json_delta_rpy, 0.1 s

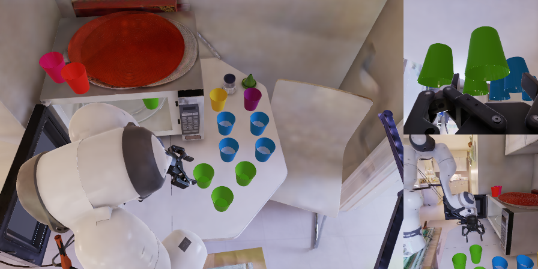R 397 -109 104, 0 -70 -71, 100 2 -1, 88. Camera -96 -73 1093, 54 -7 -84, -13 -99 0

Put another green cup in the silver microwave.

{"arm": {"position": {"x": -0.3, "y": -5.5, "z": -6.0}}}
